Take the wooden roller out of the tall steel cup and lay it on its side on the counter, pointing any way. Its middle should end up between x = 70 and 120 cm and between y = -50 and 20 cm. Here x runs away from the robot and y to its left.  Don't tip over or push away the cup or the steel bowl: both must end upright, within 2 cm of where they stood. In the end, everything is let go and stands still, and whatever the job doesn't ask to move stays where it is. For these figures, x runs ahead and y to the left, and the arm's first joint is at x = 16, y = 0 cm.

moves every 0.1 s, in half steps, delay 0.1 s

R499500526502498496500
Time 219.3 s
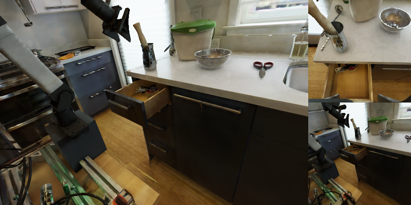C531 R465523428549566557576500435073

R497498552504496492500
R498498578504494488500
R505504592506494486500
R513508594506498486500
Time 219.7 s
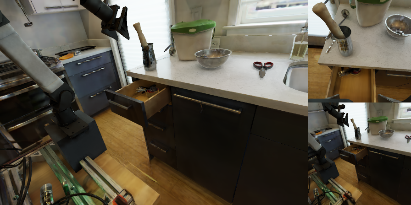C531 R463522436548562562580498440073

R514506568504502490500
R516502570506502488500
R518498577508500484500
R515502592508498482500
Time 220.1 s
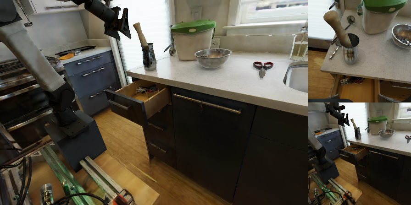C531 R463522447550557565582494443073

R514508572506498486500
R518508573506498484500
R522506577507496480500
R523508593507492476500
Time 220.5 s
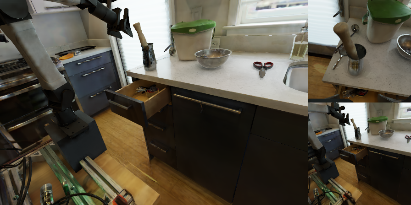C531 R464523459551551569583492445073

R516512572505492480500
R520512565505492478500
R524510557507494478500
R524514561505492478500
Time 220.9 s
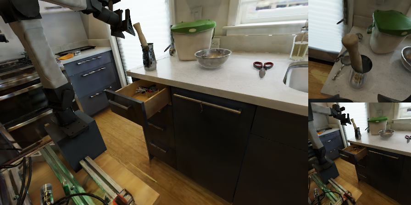C531 R466523470552543574585486448073

R520524557503492482500
R517524546500494484500
R513516534500494486500
R509514530500494488500
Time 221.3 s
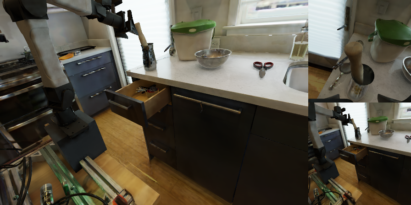C531 R469524477553536577585481451073

R509518528498494490500
R509526528496494490500
R507532526496494492500
R507530526496494492500
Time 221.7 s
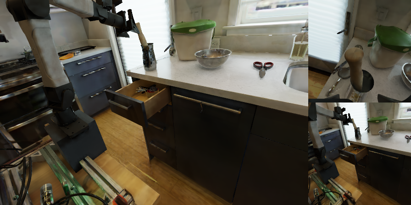C531 R470523480553532578585478451073

R507528524498494492500
R503530520496494494500
R502532514494496498500
R500534510492496500500
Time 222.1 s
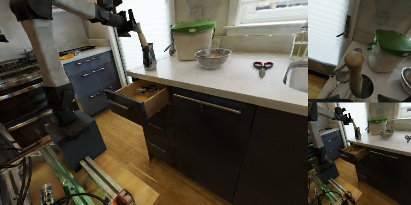C531 R472522482554528580584476452073

R498536508492496500500
R498538508492496500500
R498538508492496500500
R498538506492496502500
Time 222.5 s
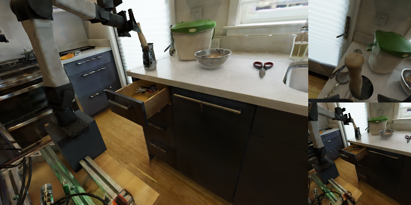C531 R472523483554527580584475452073

R496530504492496502500
R494518500496498502500
R494512498
R496510498
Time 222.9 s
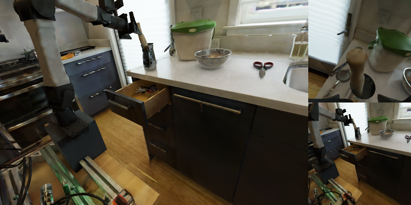C531 R472526483553529580584474453073

R496508498
hold
hold
hold
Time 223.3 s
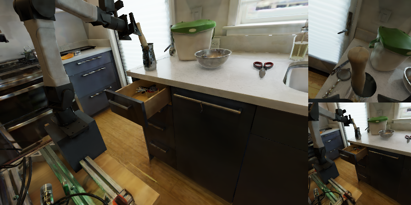C531 R472527483553530580585474454073

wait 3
R510502512
R519508527502498500500
R531512543504498500500
R540506557508498500500
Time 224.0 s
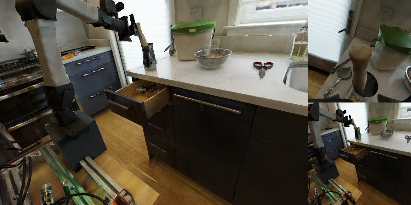C531 R472530485552532579585474455073

R542488559512498498500
R544472555514500496500
R543466545514502496500
R537466539512502496500
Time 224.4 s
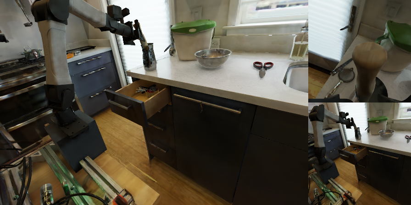C531 R475536493550533580587475457073

R529472527510502496500
R525474519508502496500
R524474513508502498460
R522472511508504498460
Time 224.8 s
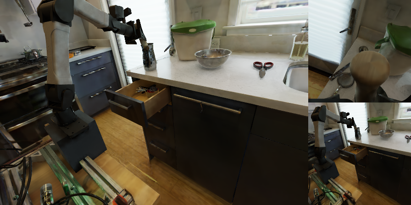C531 R477535496550531581587475456066

R520472509506502498460
R516480508506502498462
R516478508506502498464
R514480506504502498464
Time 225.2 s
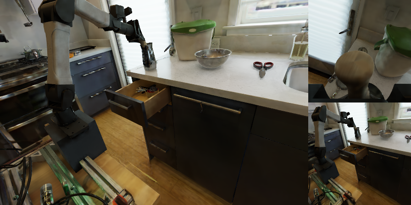C531 R478535497550530581586475456037

R512480502504502498464
R506474498506506500490
R502468494510508502490
R500452488516514504490
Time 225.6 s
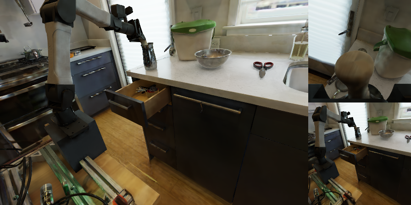C531 R479534497550530581586476455037

R498436484522520507490
R499410472530526509490
R499384460538530511490
R499360448544532509490
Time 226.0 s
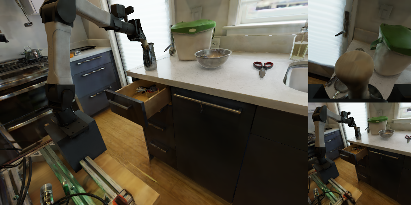C531 R480532496555529579584482448037

R498352440544532507490
R496362438540528507490
R494384438536526507490
R490398440530522505490
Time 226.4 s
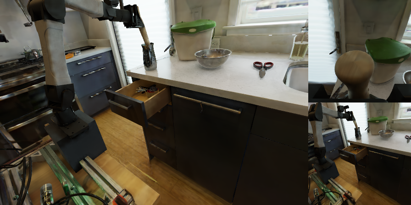C531 R481513491563515576577496437037

R486406440526518503490
R484404440526516499490
R480400439524514497490
R482410443522512495490
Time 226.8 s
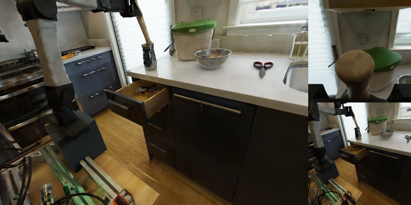C531 R480499486568506573573504432037

R483418448520510495490
R485444460514508496490
R487462470512508498490
R489476478508506500490
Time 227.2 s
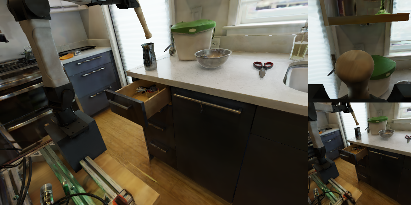C531 R480490481570499571571506430037

R489480480508506500490
R489478480508504500490
R487480480508504500490
R489480482508504500490
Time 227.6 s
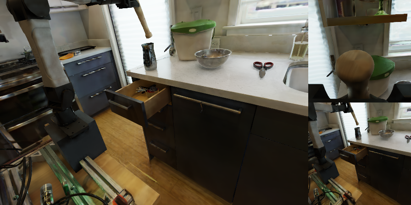C531 R480489480571499570570507429037

R492484488506502500490
R498490494
hold
R502504502
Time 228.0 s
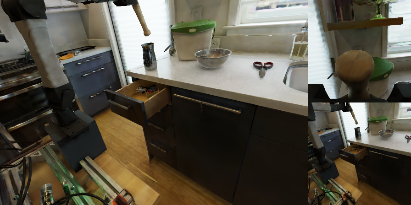C531 R478486478572497570570509429037

hold
hold
hold
R512496502506504504490
R524494503510506510490
